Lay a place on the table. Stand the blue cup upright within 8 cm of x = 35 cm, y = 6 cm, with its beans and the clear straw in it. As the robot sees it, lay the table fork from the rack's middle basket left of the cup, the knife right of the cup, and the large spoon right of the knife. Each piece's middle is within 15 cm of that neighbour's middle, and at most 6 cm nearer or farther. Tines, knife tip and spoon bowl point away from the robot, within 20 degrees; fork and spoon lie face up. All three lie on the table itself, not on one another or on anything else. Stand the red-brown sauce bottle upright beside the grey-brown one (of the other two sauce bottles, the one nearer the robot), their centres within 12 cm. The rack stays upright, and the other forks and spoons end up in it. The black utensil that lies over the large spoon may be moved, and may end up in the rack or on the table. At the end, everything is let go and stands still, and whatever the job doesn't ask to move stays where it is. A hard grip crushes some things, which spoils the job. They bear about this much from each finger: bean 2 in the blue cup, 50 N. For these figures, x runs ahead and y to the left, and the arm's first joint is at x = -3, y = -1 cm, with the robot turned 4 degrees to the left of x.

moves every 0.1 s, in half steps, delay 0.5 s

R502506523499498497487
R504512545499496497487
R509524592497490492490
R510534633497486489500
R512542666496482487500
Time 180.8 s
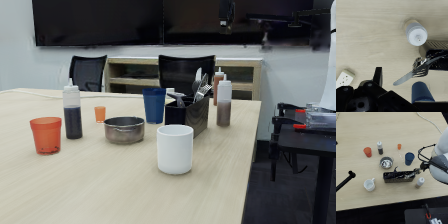C513 R545494498498600504466503406088e659388487

R510548681496480487500
R505548687496480487500
R501548687496480487500
R498548688496478487500
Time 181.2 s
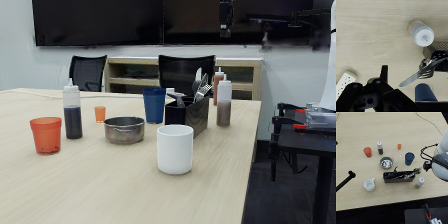C513 R546496507500600502468502405075e656387489

R496548687494478486500
R495548689494478486500
R496550691495478484500
R496546678497478485500
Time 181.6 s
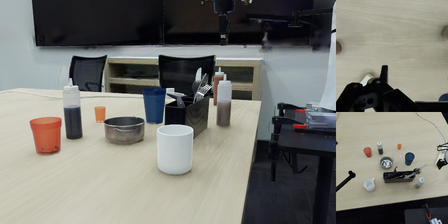C513 R551503533507600500477502403075e647386495

R499542664497480485500
R497530624496484487500
R497518593497488487500
R496506556498492490500
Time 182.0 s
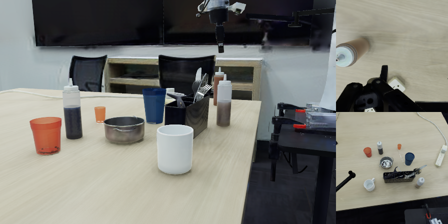C513 R553510559513599498486500401075e634388505

R497496532499494493500
R500492518498496495500
R503490513
R505490512
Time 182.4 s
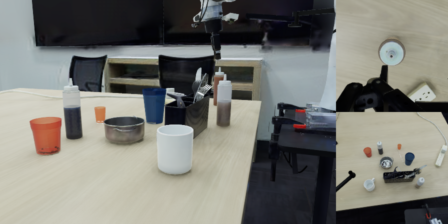C513 R553517579518598498493499400075e623392514

R505490512
R503492511
R502496510
R501500507
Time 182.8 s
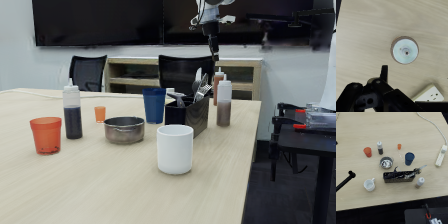C513 R552517582519598497494499400075e620393517

hold
hold
hold
hold
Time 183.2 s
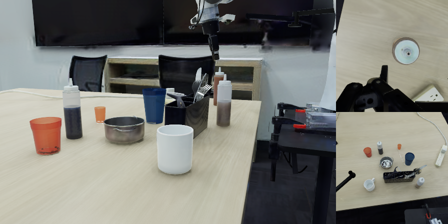C513 R553516583521598497495498400075e619394517

hold
hold
R503516504
R505536507
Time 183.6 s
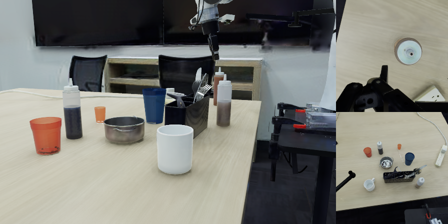C513 R553516583521598497495498400075e619394518

R511566510
R514590512
R516604508
R520608501
R517586498
R516564495504498505500
R509534496504498506500
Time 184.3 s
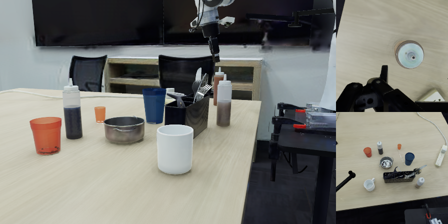C513 R554522584523597496495497400075e616396520

R504516497504500506500
R501504498504500506460
R500502500504500506460
R501502498504500506460
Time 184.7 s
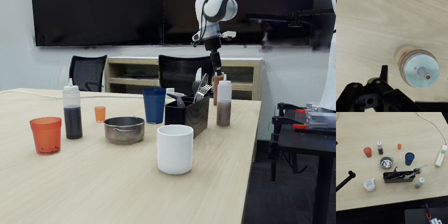C513 R557536584524597496495497400075e612399523

R501502498504500506460
R504502497503500504460
R504502497503500504460
R504502497501500503460
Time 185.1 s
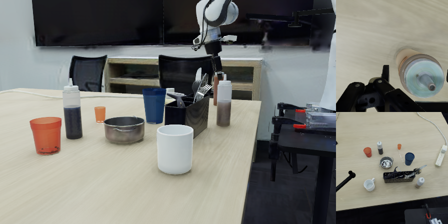C513 R558538584523597496496497400061e611399524

R504502497502500501460
R503502499500500500460
hold
hold
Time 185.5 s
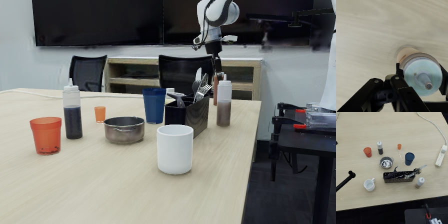C513 R557537584521598497496498400041e612399523

hold
hold
hold
hold
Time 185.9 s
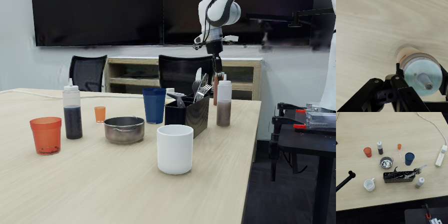C513 R558537584520598498496499400041e613398523

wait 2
R501480494
R501458489
R499416468
R494374450
R488346413
R485336380
R486340353
R490350340
R493360339
R495364340
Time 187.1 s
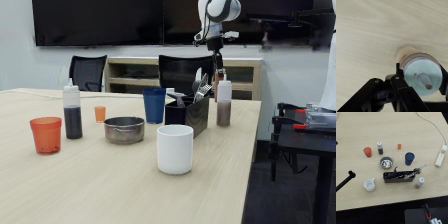C513 R558529581522598497497497400041e617395518

R494372337501506503490
R493376334500506504490
R489390328498504504490
R490402322498502504490
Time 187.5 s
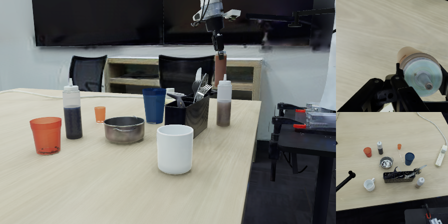C513 R555509561522597498498498400041e630389507

R489422317498500504490
R491438313499498502490
R490458310499496502490
R490470310499496502490
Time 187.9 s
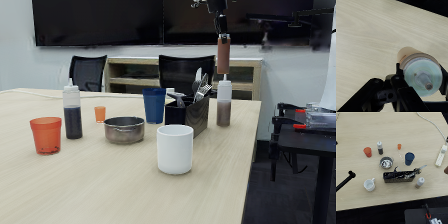C513 R553494538522597499498499400041e641386498

R491480311497496501490
R491486313497496501490
R490512335497496501490
R489538355
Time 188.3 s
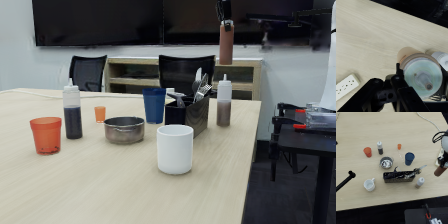C513 R550487512522598500502500400041e648386492

R484586395
R484624426
R486652452495504502490
R487664464496504500490
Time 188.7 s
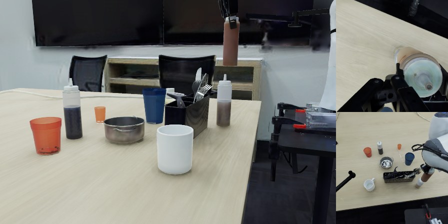C513 R549488486522598502507500400041e648386489

R488650471
R486634475
R483596476
R482564477
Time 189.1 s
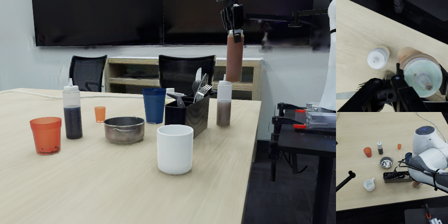C513 R549504475521598502509500400041e641387489

R481526481
R480502483500504504490
R480486485502504505490
R480482487502504505490
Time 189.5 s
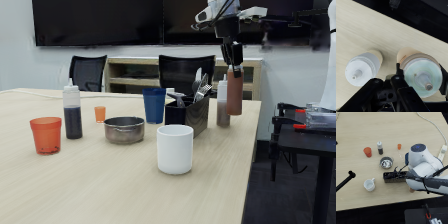C513 R550528473523597501509499400041e627389492

R480480485502504505490
R482480486502504505490
R484482487
R490486493
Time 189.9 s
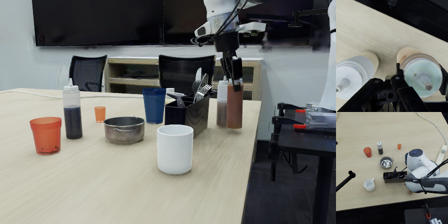C513 R550534472523597500508498400041e621390493

R495490497
R500494500
R504498502
R505500503
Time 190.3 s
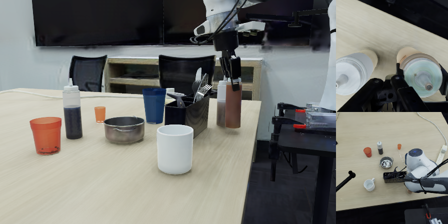C513 R548533471522598500507498400041e621390493

R505500503
R505500503
R505500503
R505500503
